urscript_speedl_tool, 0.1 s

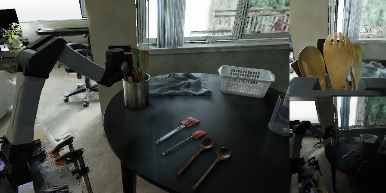R -82 316 910, 16 1 99, 99 -5 -16, 19. Camera 518, -1 46 89, 100 2 0

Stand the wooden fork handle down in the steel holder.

speedl(in_tool([-0.024, -0.002, -0.001, 0.00, 0.00, 0.00]), a=5)
rq_move(233)
